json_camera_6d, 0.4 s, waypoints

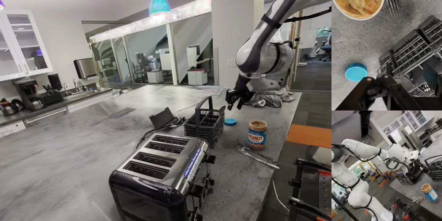R 327 -14 808, -11 80 59, -96 7 -28, 50. Camera 502, -14 -92 -35
{"arm": {"position": [0.327, -0.014, 0.808], "rotation": [0.270, 0.593, -0.759, -0.956, 0.073, -0.283], "gripper": 0.050}}

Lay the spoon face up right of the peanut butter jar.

{"arm": {"position": [0.318, -0.035, 0.832], "rotation": [0.308, 0.666, -0.680, -0.930, 0.062, -0.361], "gripper": 0.055}}
